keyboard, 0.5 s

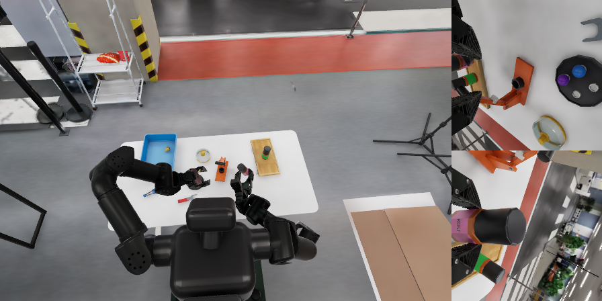R 117 1294 697, 12 25 96, 92 -39 -1, 44. L -90 1229 630, 49 73 48, -36 -33 87, 46. Camera 1405, 0 84 54, 100 -1 0

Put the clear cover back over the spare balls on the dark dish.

R> d123 f32 w53 k2 e21 j19 x44 L> a15 f12 w50 k25 q44 l25 x1
